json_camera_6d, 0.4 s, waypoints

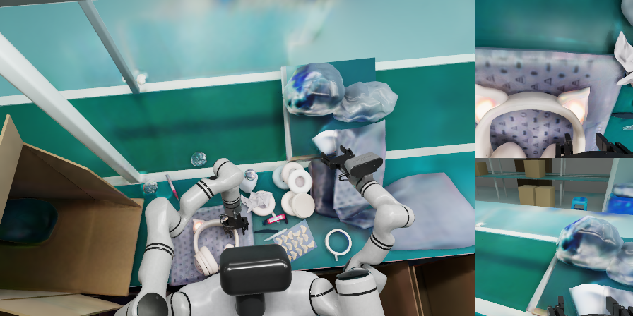R 322 -16 1122, -27 -52 81, 94 -32 11, 64. L -3 260 1185, 9 69 71, 98 -18 5, 42. Camera 1272, -1 -34 -94
{"right": {"position": [0.322, -0.016, 1.122], "rotation": [-0.204, -0.793, -0.574, 0.941, -0.321, 0.109], "gripper": 0.064}, "left": {"position": [-0.003, 0.260, 1.185], "rotation": [-0.159, -0.698, 0.698, 0.983, -0.175, 0.049], "gripper": 0.042}}

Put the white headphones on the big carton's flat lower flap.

{"right": {"position": [0.322, -0.016, 1.122], "rotation": [-0.204, -0.793, -0.574, 0.941, -0.321, 0.109], "gripper": 0.064}, "left": {"position": [-0.001, 0.275, 1.200], "rotation": [-0.160, -0.697, 0.699, 0.983, -0.177, 0.049], "gripper": 0.040}}
